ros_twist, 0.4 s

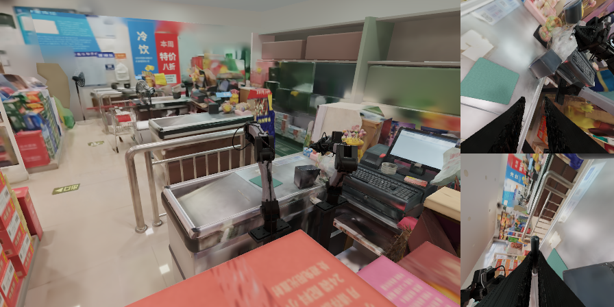R 290 -339 281, 97 8 -22, -18 -37 -91, 9. L 357 -35 280, -14 -76 -64, -77 -32 55, 32. Camera -743 891 836, 80 -47 -37, -50 -87 0

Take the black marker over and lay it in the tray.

right_twist: {linear: {x: 0.016, y: 0.042, z: -0.018}, angular: {x: -0.08, y: -0.10, z: 0.15}}
right_gripper: {position: 0.000}
left_twist: {linear: {x: -0.008, y: -0.103, z: -0.027}, angular: {x: -0.23, y: 0.01, z: -0.28}}
left_gripper: {position: 0.032}
